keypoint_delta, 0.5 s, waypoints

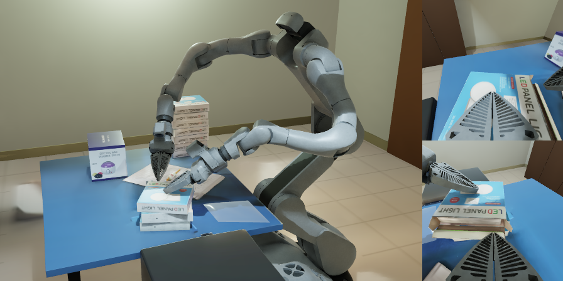R -207 766 1674, -5 67 -74, -100 0 7, 0. L -158 746 1522, -82 57 0, 0 0 100, 0. Camera 872, 0 34 94, 100 0 0

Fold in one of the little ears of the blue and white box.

R442505497504494495504494493 L500502500500500502500500502
